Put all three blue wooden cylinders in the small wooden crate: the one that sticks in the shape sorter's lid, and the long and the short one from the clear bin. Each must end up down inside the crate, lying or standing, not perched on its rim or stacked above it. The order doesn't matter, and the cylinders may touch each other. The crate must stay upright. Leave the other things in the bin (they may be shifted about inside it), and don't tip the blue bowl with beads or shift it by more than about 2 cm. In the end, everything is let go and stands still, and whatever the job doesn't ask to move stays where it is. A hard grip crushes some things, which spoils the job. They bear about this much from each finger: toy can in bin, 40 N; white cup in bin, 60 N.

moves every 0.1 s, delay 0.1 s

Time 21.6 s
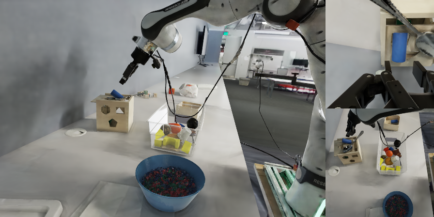C517 R456541469446584502497500400038e586465400

R497504499
R497502500
R498499502
R499498502
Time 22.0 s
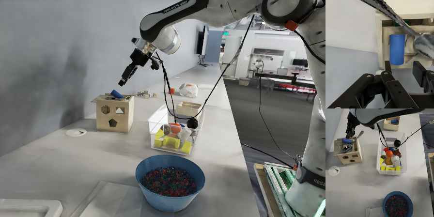C517 R455542468446584502495499400038e585465400

R499498502
R500499502
hold
hold
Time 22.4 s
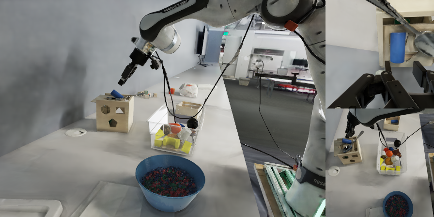C517 R455542468446584502495499400038e585465400

hold
hold
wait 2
R496510499500498501500
R492518498
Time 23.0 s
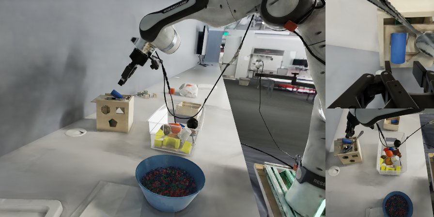C517 R455542468447585502495500400038e585466400

R491518498500497501500
R488519498500497502500
R487516499501497502500
R487514500501497502500
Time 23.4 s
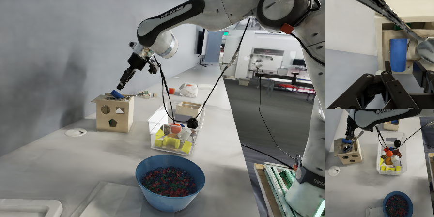C517 R453548468448585502496499400038e582468401

R490509500501497502500
R490507501501498503500
R491506500501498503500
R491506499500497502500
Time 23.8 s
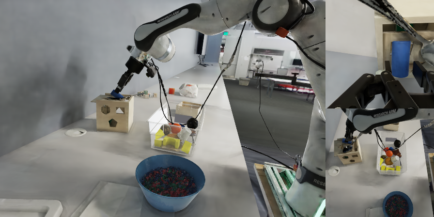C517 R451551468447585502496500400038e580470402

R491506499500497502500
R491506499500497502500
R491507499500498502500
R493505499500498502500
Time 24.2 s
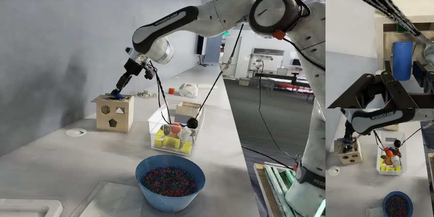C517 R449554468448585502496500400038e579472402

R494503499500498502500
R495500499500498503500
R496499498500498503500
R496498498500498503500
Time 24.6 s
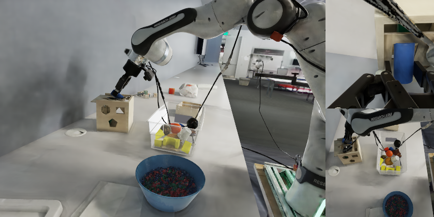C517 R449555468448585502496500400038e578473403

R497499498500498502500
R498499499
hold
hold
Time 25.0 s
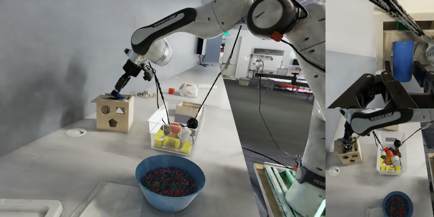C517 R448555468446584501497500400038e578473403

hold
hold
hold
hold
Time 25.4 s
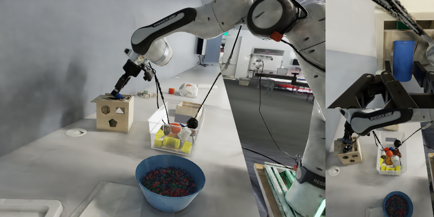C517 R448554468446584501498500400038e578473403

R500500500500500500462
R500500500500500500462
R500501500500500500464
R499501500500500500473
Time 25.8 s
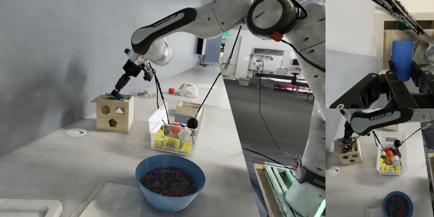C517 R448554468446584501498500400027e578473403

R500501500500500500473
R500500500500500500473
R495484500
R491468500499501499490
R493447503497502496490
R499433506496505492490
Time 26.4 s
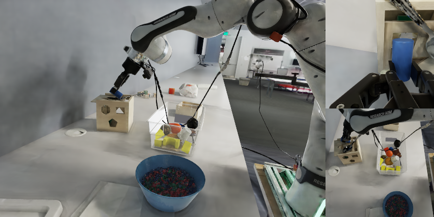C517 R446550468445583501498500400027e578473403

R516444515496506490490
R530461521496507490490
R541478524496507490490
R538490520497506491490
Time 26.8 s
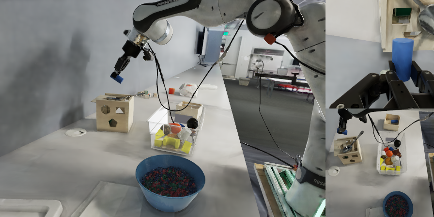C517 R448534471449586498496496400027e579472404

R541494519497506491490
R544495518497506491490
R549495520497507491490
R544495516497506492490
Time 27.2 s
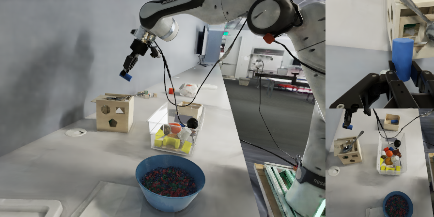C517 R457533479453588497493493401027e581471406

R547496516497506491490
R550498515496506491490
R554498517496506490490
R547498513497505492490
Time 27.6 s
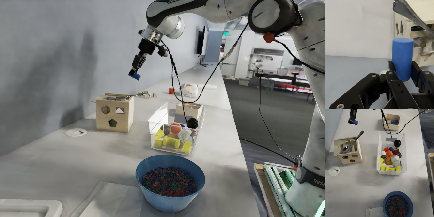C517 R467532486457590497488491401027e584470408

R549498513497505492490
R550498513497504491490
R555499515496504491490
R548498512497504492490
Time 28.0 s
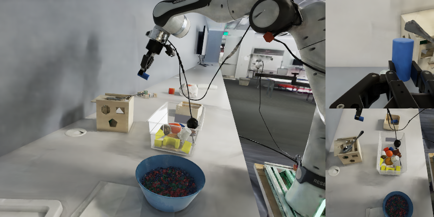C517 R477532492461592495484488402027e587469410

R549497514497504492490
R550497514497503491490
R554497516497503491490
R546496513498503492490
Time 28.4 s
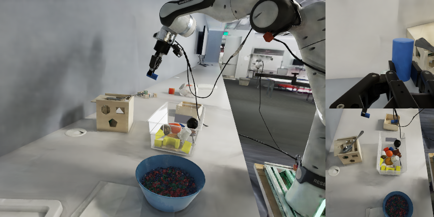C517 R488533499465594494480486403027e589469412

R546499515498503492490
R547502516497504491490
R550504518497504491490
R543503516497503492490
